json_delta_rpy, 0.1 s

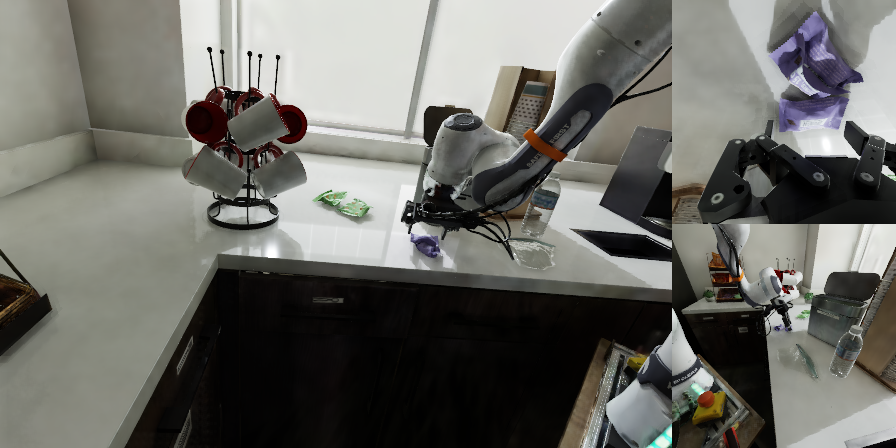R 533 -123 15, 22 -34 -91, 83 56 -1, 86. Camera 164 656 389, 61 -68 -41, -70 -70 11

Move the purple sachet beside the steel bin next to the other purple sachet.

{"arm": {"position": {"x": -0.2, "y": -0.2, "z": 9.7}, "rotation": {"roll": 0.0, "pitch": 0.2, "yaw": 0.1}, "grip": 1.00}}
